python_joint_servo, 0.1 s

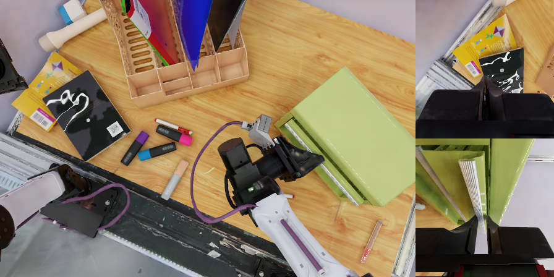R joints 51 100 48 -13 80 -23, 307 -204 135, 81 -57 -16, 11 -12 99, 18. L joints 45 72 60 -52 0 0, 191 492 153, 31 30 -90, 70 -71 0, 0. Camera 155 1 749, 15 6 -99, 40 -92 0
right.servo_j([0.887, 1.752, 0.839, -0.228, 1.396, -0.405])
right.gripper.move(0.018)
left.servo_j([0.778, 1.264, 1.054, -0.915, 0.001, -0.002])
left.gripper.move(0.000)

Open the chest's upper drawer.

right.servo_j([0.886, 1.754, 0.856, -0.262, 1.387, -0.405])
right.gripper.move(0.000)
